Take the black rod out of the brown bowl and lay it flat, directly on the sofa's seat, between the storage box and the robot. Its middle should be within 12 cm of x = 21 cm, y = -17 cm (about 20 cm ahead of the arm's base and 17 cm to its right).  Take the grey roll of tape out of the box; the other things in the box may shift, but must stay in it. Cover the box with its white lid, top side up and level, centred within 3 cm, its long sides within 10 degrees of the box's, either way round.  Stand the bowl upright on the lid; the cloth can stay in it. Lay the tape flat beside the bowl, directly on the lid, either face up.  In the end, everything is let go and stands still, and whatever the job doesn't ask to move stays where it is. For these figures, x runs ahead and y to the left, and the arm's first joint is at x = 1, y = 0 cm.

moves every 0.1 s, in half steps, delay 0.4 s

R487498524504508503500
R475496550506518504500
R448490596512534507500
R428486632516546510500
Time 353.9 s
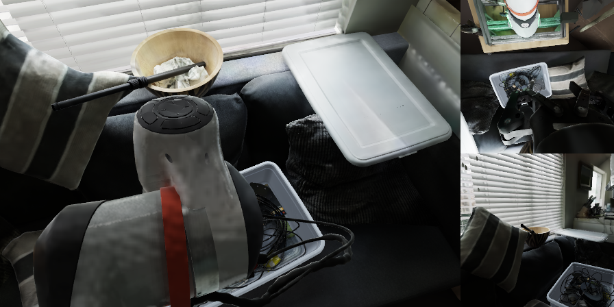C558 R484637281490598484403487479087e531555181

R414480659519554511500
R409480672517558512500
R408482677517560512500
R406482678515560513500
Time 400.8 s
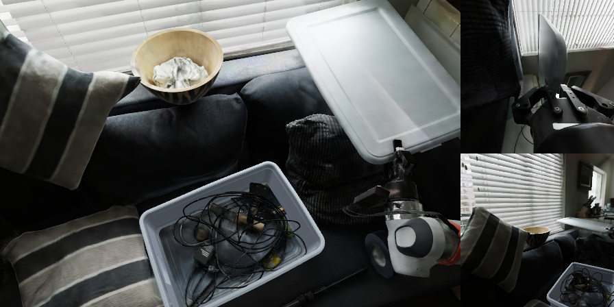C558 R621677374510483598504402482020e596608226

R504500503
R504500503
R505500502
R504502503
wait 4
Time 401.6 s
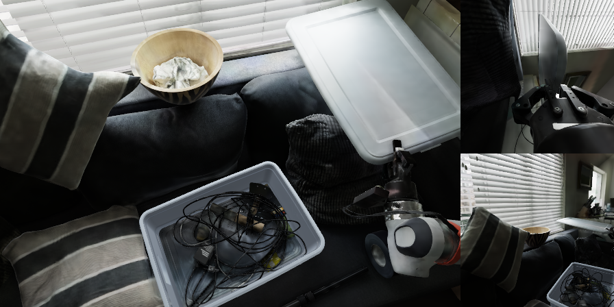C558 R621677374509482598504402482020e596608226

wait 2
R496500491501496502490
R490498485501492502490
R477492460501478502490
R463484438502468504490
R452476410502456504490
R442470388501448506490
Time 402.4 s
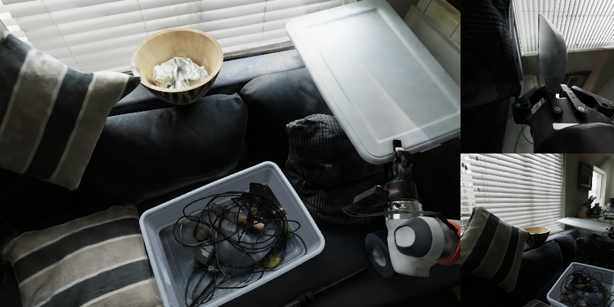C558 R621678374509483598505402482020e596608226

R431468378500442504490
R423470377498440505490
R419474386496440506490e481438478
R419478395495440504490e483448493
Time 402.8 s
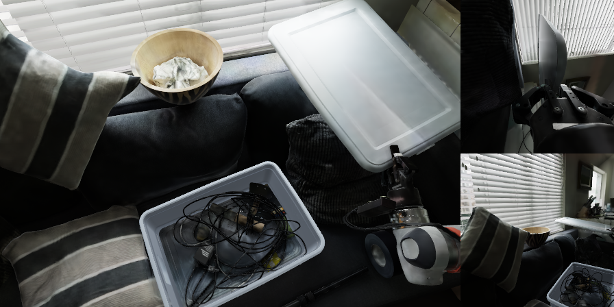C558 R616677367490480597510402481020e595607223

R421484405497442504490
R424488415496442502490
R430494427496442502490
R435498438498442501490
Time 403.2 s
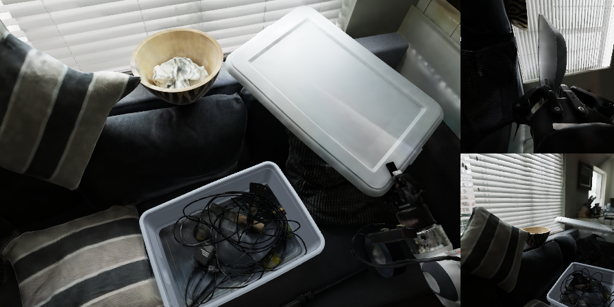C558 R605674350461478589518403484020e594602218

R437502446498444501490
R439506452500444500490
R442520463501446497490
R446532470503446496490
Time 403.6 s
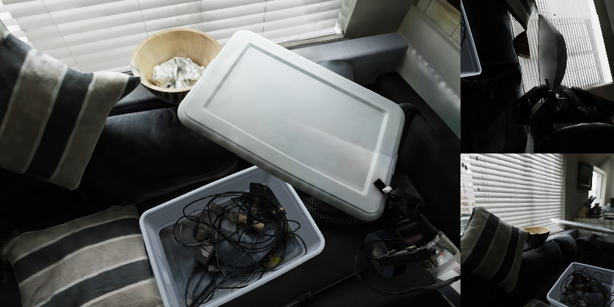C558 R593674337435479573523403492020e594600220

R449554487504448494490
R451568499505450493490
R452588516508450489490
R456602528509452487490e488610619
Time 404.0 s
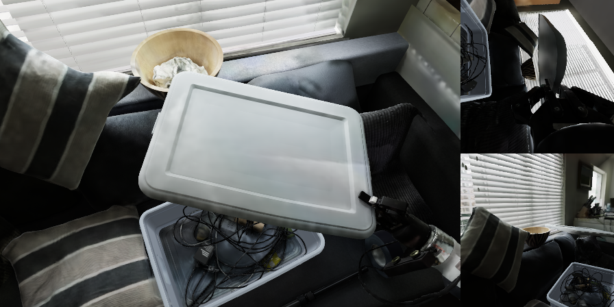C558 R582676330417482553521402500020e594603225

R461612539510456484490e476614622
R469616546513460481490
R482618551518472478490
R497618555522482476490
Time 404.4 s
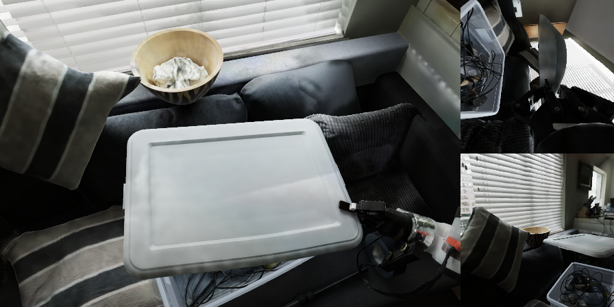C558 R571688328403490522512401506020e594613239

R511612550523494478490
R519606549523502478490
R519588535521506483490
R517572525519508489490
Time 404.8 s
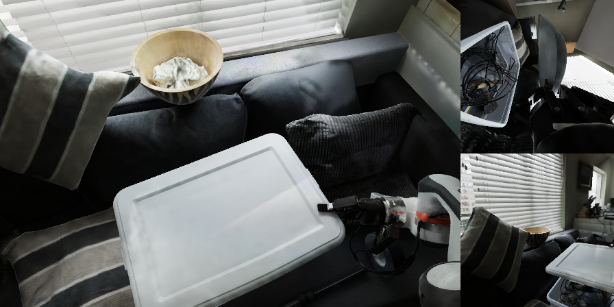C558 R564706334400503501497400505020e590625255

R512548516517508494490e487528515
R511534515514506498490e489520514
R510518515513506500490
R507504523512508503490
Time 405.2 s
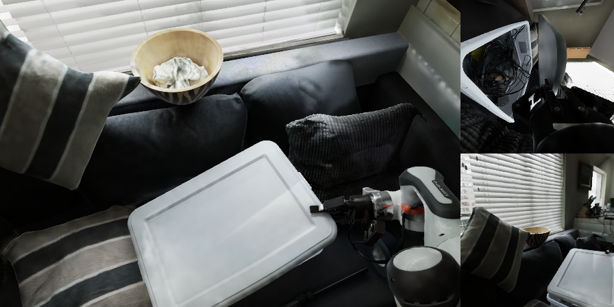C558 R564720338401514499486401500020e586634262

R505496524513508505490
R506492522512510506490
R507492519512510506490
R506492517512510507490
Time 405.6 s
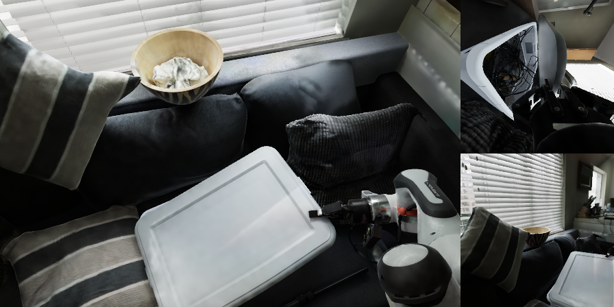C558 R565726337402518497482402498020e585636263

R507514514516508492521
R507536510520504477521
R506556504521502465529
R505568496520498455521
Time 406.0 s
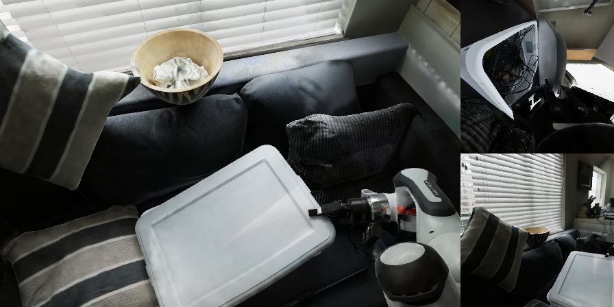C558 R565725338401517499483402497020e584636264

R504572485520496448518
R506572475520492444510
R505570469520490444512
R505570464519490442507
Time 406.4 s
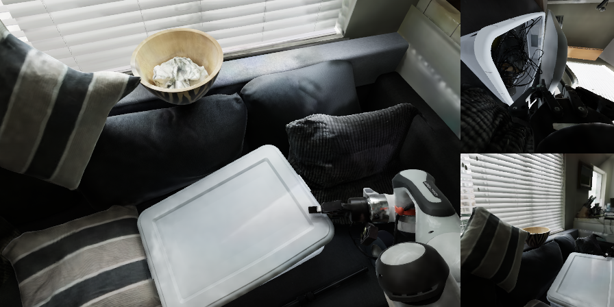C558 R566732342403525506474404487044e585634264

R504546463512490456506
R504524463508490470500
R519504471504490480500
R534500484501492484500e495474504
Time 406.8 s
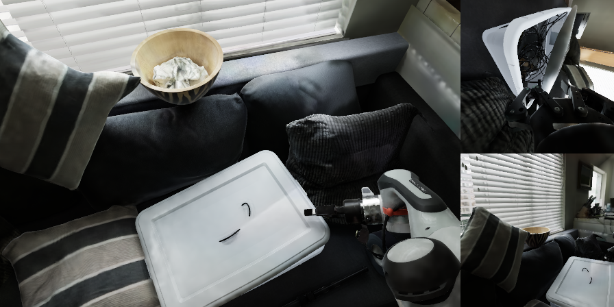C558 R566743344411545511454414478061e585627264

R548502495502492486500e495490507
R559502503500492487500
R562502510501492488500
R561504517499492489500
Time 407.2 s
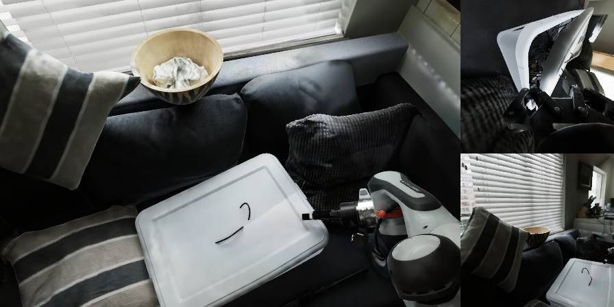C558 R567746342415552511447418476061e585623264

R545512512500494491500
R529520506498494492500
R520528499497496490500
R513528496497496490500
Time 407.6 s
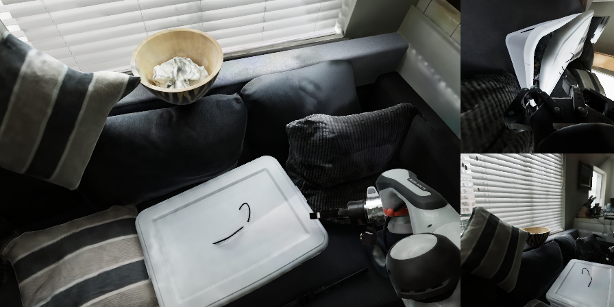C558 R573744343416553511446420475061e585623264

R513526494497496490500
R514524493497496490500
R513520494497496490500
R510516497498498492500
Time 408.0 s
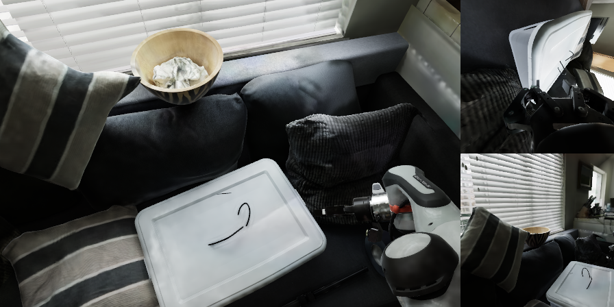C558 R576743345416553511446420474061e584625265

R507512501497500495500
R504506503
hold
hold
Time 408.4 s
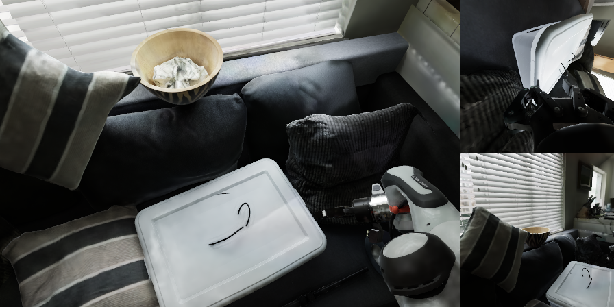C558 R578745344417555509445421473061e584626265

hold
hold
hold
R522482509
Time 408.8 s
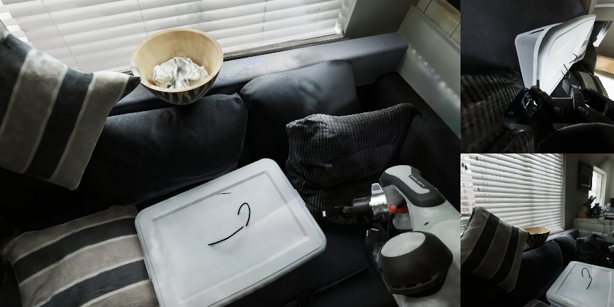C558 R578746344418556508443422474061e584627266

R544464519
R590448512500498487500
R624440500499498474500
R653456462494496450510
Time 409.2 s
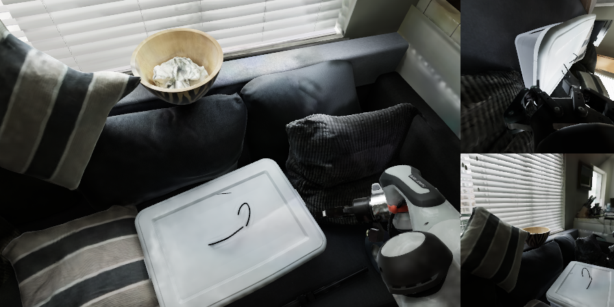C558 R579746345418557509443422474061e584627266

R664468426490496432510
R669478399489496417515
R660482381486496411507
R650482368485496409513
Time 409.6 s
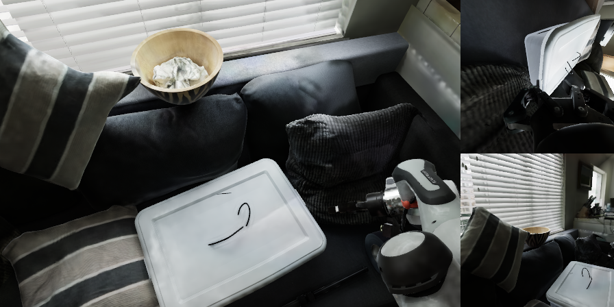C558 R595741346426566510434429475062e584623265

R640480362484496410507
R604480379485498427508
R569480398489498445500
R526482430492500470500
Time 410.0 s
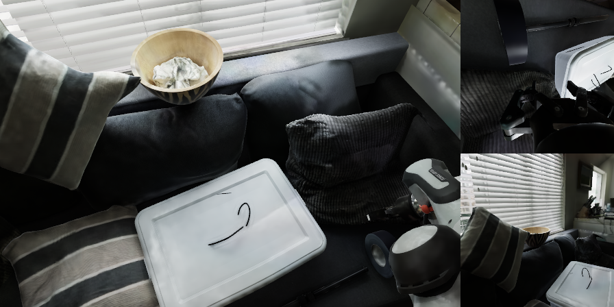C558 R622742338457590507411460476079e583611264

R501486451495500485500
R487488464496502495500
R484488470
R483490473
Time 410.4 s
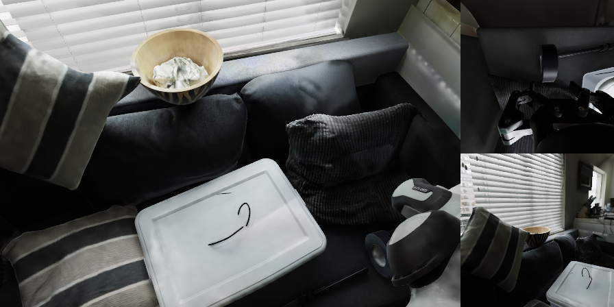C558 R642741324495600502403495476087e579599265

R484490472
R483494475
R483498479
R487502486
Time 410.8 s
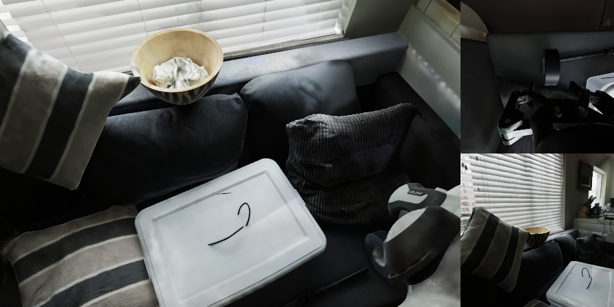C558 R644741322499600501403499476087e578597266

R492504493
R497504499
hold
R504502503
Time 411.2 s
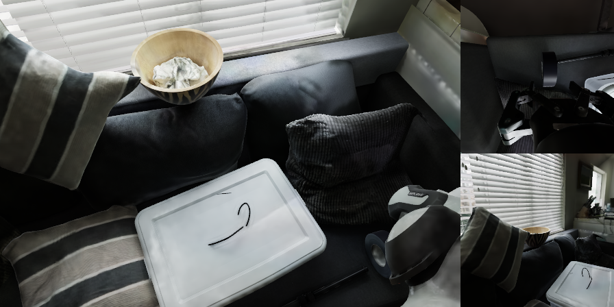C558 R642739320499600500403499477087e577595265

R504502505
R504502503
R504502503
R504502503
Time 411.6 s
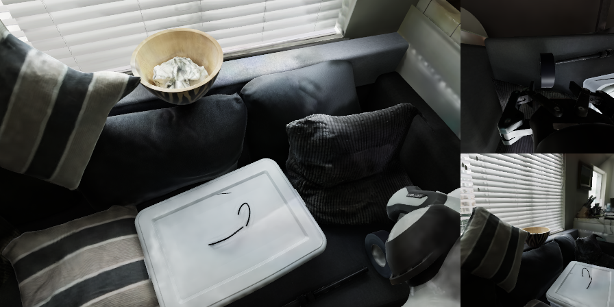C558 R641739319499600499403499477087e577595265

R504502503
R504502503
R504502503
R502526504502498499500
R502552504
R499598503500494500500
R497636504500492500500
R501640506500492500500
R504630509502494499500
R511588513
R513548514
R515520513
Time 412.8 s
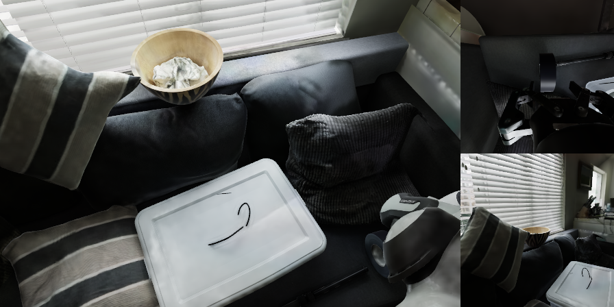C558 R639752318498600499403498475087e579602266

R512506512
R509504509
R503508505
R501510502498496501460
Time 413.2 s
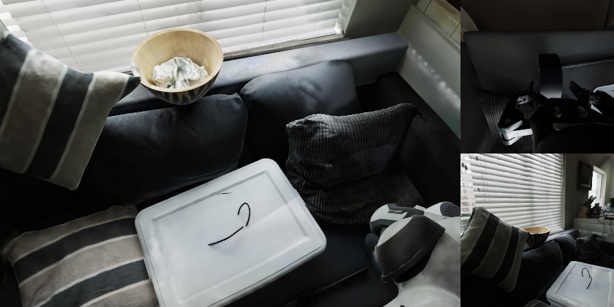C558 R640763318499600500403499475087e581612268

R500510500498496501460
R499506498498498501460
R499502498499500503460
R499498498499500503460
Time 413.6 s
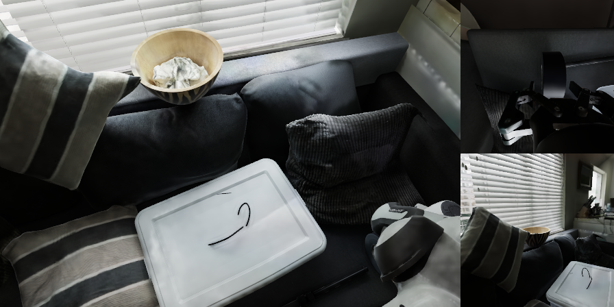C558 R641762319499600500404500474086e581613268

R499496498501502502460
R500496500500502500460
R500496500500502500460
R500496500500502500460
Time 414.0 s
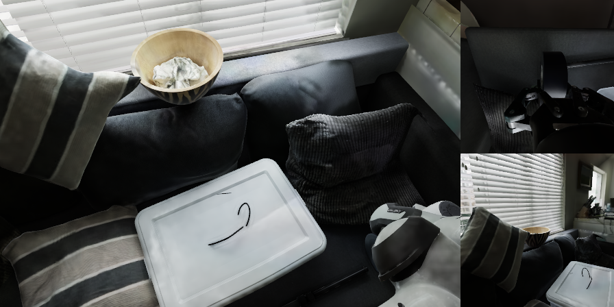C558 R641764319499600499404499472050e581614268

hold
hold
hold
hold
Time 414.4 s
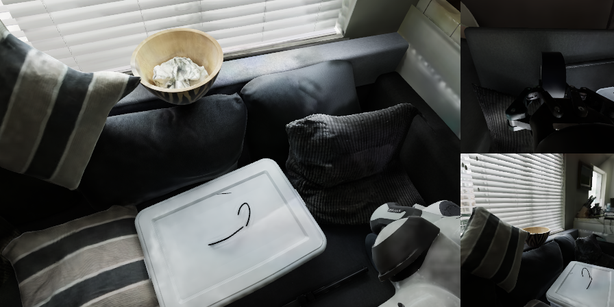C558 R641764319499600499404499472050e581614268

R500476500
R497456499
R496416500
R490378498
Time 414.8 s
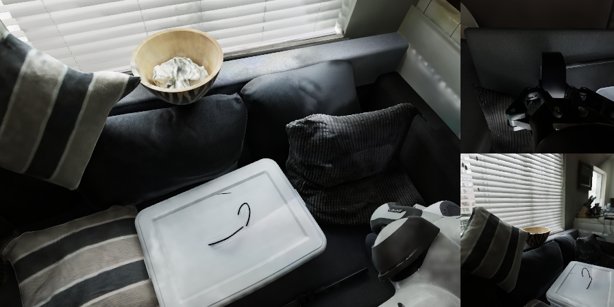C558 R641764319499600499404499473050e581612268

R473342500498504510490
R455322499496508515490
R429312505495514527490
R412310511494518534490
R414338510495518531490
R427370506497516526490
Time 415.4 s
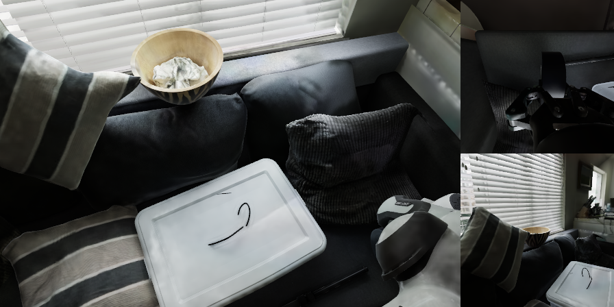C558 R642750321497600499403497474050e579603267

R451418495499512516490
R467454487500510509490
R479478484500506504490
R484484485500506504490
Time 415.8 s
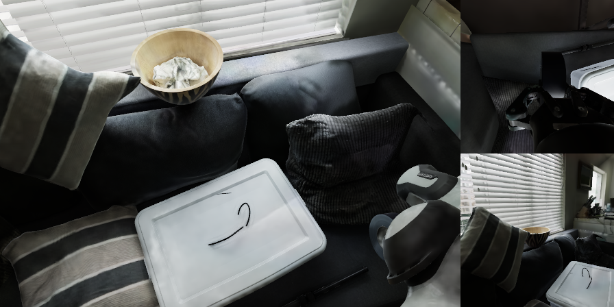C558 R634729324484599496403483481050e575591265

R486482489
R488478494
R490478494
R493480495
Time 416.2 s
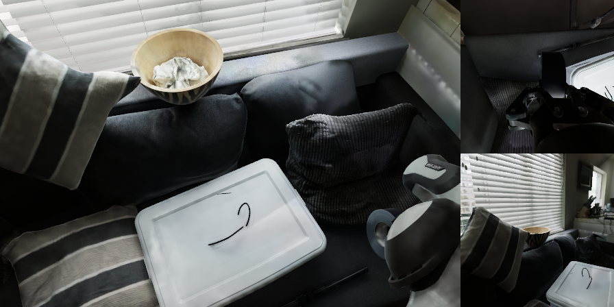C558 R630723324479598496404479484050e573586264

R495486494
R497494495
hold
R502506499
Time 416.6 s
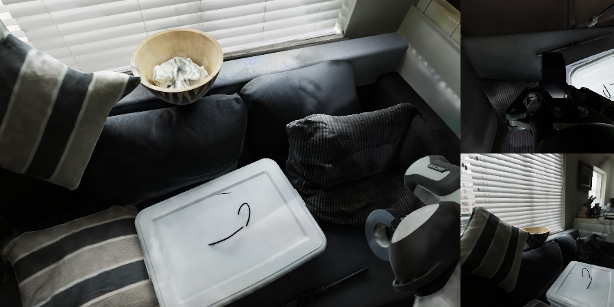C558 R629721324478597497404477486050e573585262

R504506500
R505506502
R505504502
R505504502
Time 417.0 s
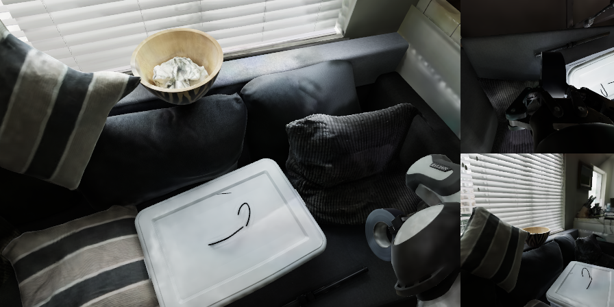C558 R628720323477597497404477486050e573583261

R504504505
R504504505
R504504505
R476496505501504511490
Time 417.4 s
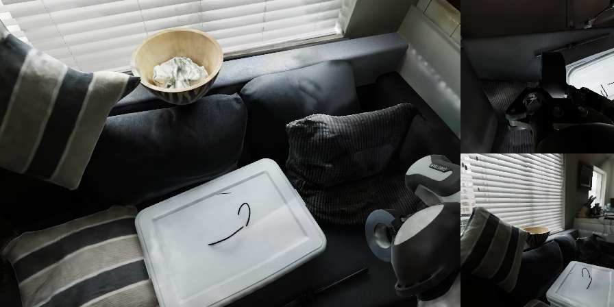C558 R628720323478597497404477486050e573583261

R444486504500510522490
R388470507499520545490
R343452511501528562490
R316448519502532568490
R306448526502532570490
R303466539502530564490
R301484548502526559490
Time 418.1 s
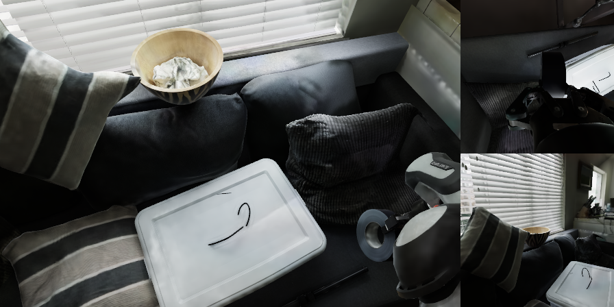C558 R616719323462593497408462493050e573583260

R303502561504524554490
R303516570505524553490
R305526575504524551490
R312532579506524550490e511558537
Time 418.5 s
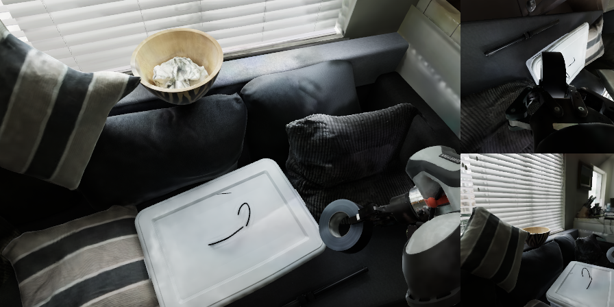C558 R589714328435576504424435505050e574583259

R338546573506522544490e513570540
R358558566505520538490
R409578546505514524490
R450592530505510515490
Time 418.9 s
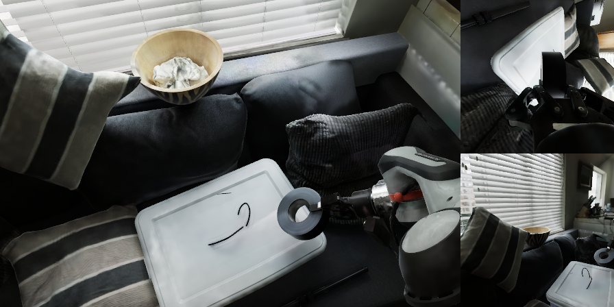C558 R560716339419558511443419509050e575588262

R484584521505508511490
R498572519506508508490
R502548514505506506490
R500528513506504504490
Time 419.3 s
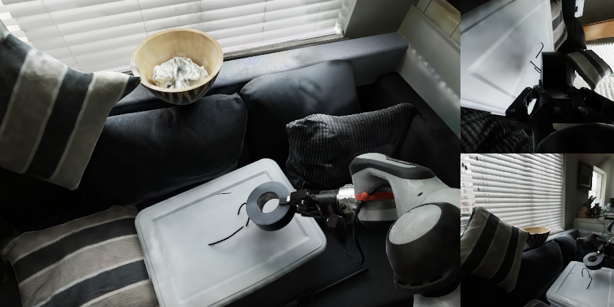C558 R542726344413547515454412513050e577598267

R497512512506502504490
R496504511506502504490
R493502508
R492504506
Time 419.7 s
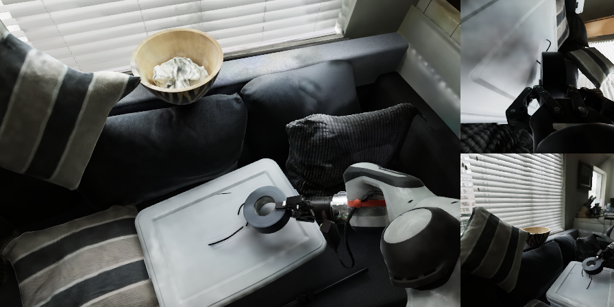C558 R543735345413546518456411514050e579605268

R489510505499502494522
R490518503497500484522
R494530501493500472529
R497538495491500462522
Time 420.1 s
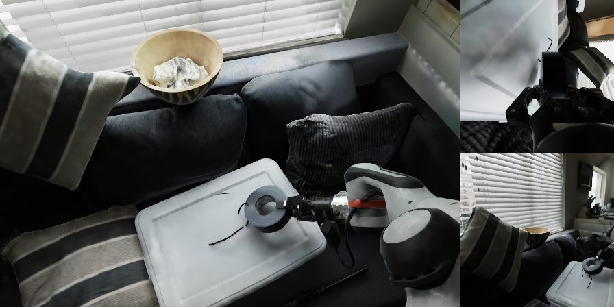C558 R543735346413545519456411513050e579606269

R507540486488498461518
R516536477486498462510
R539522470488500470500
R559510465490502480500
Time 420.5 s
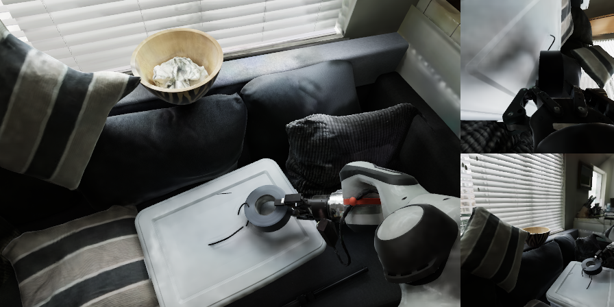C558 R542737348415550520452413513069e577606271

R574502460491502486500
R582500458493502490500
R561498464493500495500
R537500471496498495500
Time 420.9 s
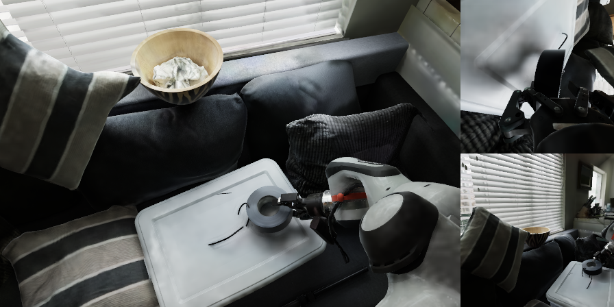C558 R544742349423562517440421514083e573603274

R519506475494498496500
R511510477493498495500
R509510478493496495500
R509512478493496495500
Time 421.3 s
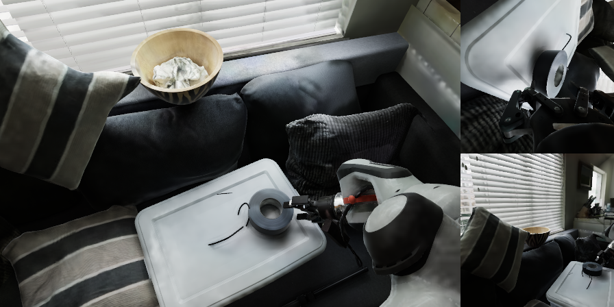C558 R552741346425563518438423516083e574601273

R508510480494498496500
R507508486
R502504490
R500502496
